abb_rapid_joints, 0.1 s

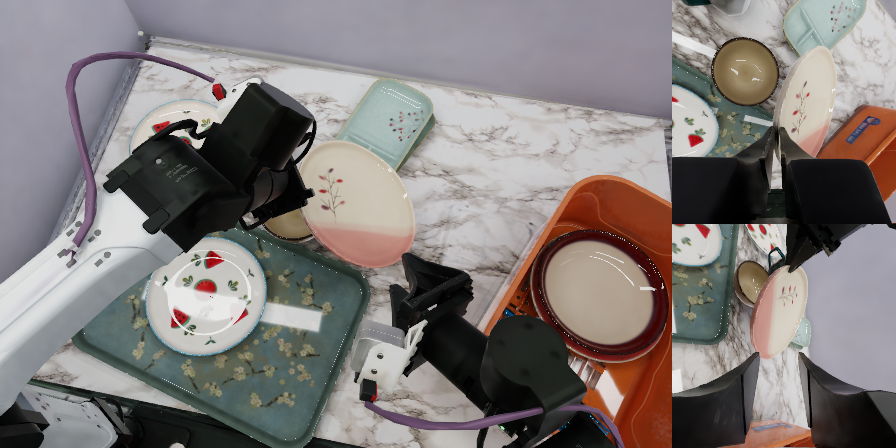R joints 39 63 49 -7 -15 -61, 279 -55 248, 53 78 -34, 63 -9 77, 45. L joints -31 99 99 -55 -14 -57, 377 100 222, 59 -6 -80, 40 -85 35, 7. Camera 141 -10 751, 35 8 -93, 21 -98 -1
T_ROB_R: MoveAbsJ [38.9,62.6,48.8,-6.6,-15.1,-61.0], vmax, fine, tool0;
T_ROB_R: g_MoveTo 45.2;
T_ROB_L: MoveAbsJ [-30.9,99.1,99.0,-55.5,-13.9,-56.9], vmax, fine, tool0;
T_ROB_L: g_MoveTo 6.6;

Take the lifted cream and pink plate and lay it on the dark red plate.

T_ROB_R: g_MoveTo 45.6;
T_ROB_L: MoveAbsJ [-30.8,97.5,100.6,-53.8,-14.5,-57.7], vmax, fine, tool0;
T_ROB_L: g_MoveTo 0.0;
